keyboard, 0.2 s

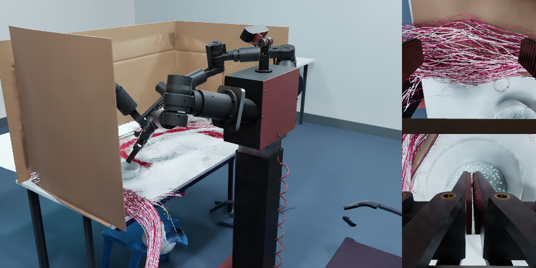R -333 768 1757, -57 80 -18, 5 25 97, 2. L -388 655 1479, -1 100 -3, -82 1 58, 86. Camera 848, 0 34 94, 100 0 0

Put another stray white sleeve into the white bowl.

R> a13 f19 s10 q1 j1 x2
